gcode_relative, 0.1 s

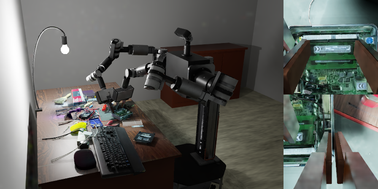R 527 -76 44, -20 54 -82, 93 36 0, 3. L 471 -85 67, 13 -34 -93, -93 -36 0, 43. Camera 947 1676 824, -32 -88 -34, -94 34 0

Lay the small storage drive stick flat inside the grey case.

T1 G91 G1 X0.0 Y0.0 Z0.0 A0.0 B0.0 C0.0 S0.0
T2 G91 G1 X-0.8 Y3.1 Z7.2 A0.0 B0.0 C0.0 S34.3
